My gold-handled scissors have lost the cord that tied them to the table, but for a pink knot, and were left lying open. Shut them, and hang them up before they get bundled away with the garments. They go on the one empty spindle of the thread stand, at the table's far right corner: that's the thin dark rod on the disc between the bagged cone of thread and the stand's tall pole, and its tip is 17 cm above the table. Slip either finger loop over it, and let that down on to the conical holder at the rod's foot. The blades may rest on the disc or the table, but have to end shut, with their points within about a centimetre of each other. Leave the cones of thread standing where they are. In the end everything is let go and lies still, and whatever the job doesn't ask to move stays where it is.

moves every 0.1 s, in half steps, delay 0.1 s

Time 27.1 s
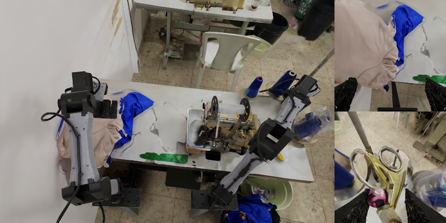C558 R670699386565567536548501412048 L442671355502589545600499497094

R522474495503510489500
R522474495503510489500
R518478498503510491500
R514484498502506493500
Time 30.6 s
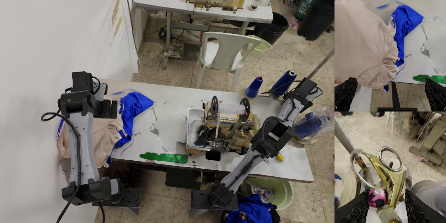C558 R680705389571562534542501409048 L442671355502589545600499497094

R499544498497496503500
R497550499497496503500
R497552497495496504500
R497548499497496503500
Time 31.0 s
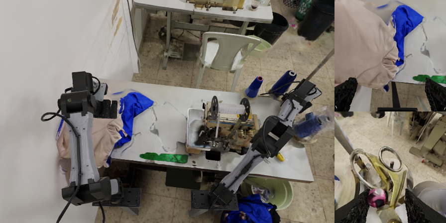C558 R681708389572561534542501409048 L442671355502589545600499497094

R497542499497496503500
R497542499497496503500
R497544497497496503500
R497548497497496503500
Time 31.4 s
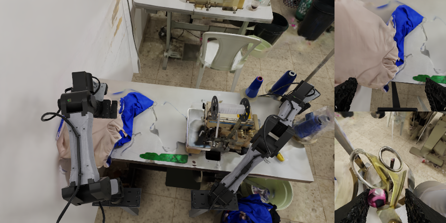C558 R681710390572560534542502409048 L442671355502589545600499497094

R497552497495496504500
R497550497497496503500
R497548499496496501500
R497548497496496501500
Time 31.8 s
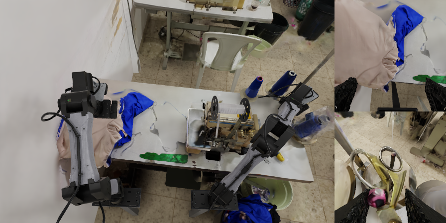C558 R681713390572560535542502409048 L442671355502589545600499497094

R497546499496496501500
R497546497496496501500
R497540497494496502500
R496542495494496502500
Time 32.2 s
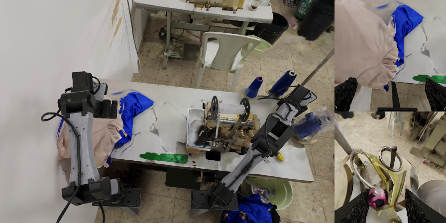C558 R682716390573559535542502409048 L442671355502589545600499497094

R496542495494496502500
R496546495494496502500
R496548495494496502500
R496550495494496502500
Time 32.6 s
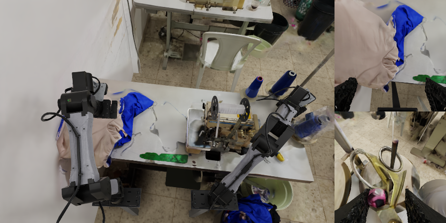C558 R682718390573558535542502409048 L442671355502589545600499497094

R496550495494496502500
R498548494496496499500
R498546494496496499500
R498544494496496499500
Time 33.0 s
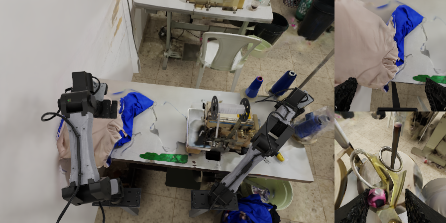C558 R682722391573558536542503409048 L442671355502589545600499497094

R498544494494496500500
R498542494494496500500
R498544494494496500500
R500544494
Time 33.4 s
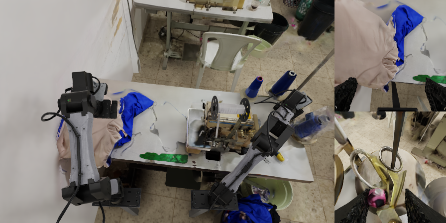C558 R682725391573557536543502410048 L442671355502589545600499497094

R500546494
R499544492496498499500
R499538492
R499532490
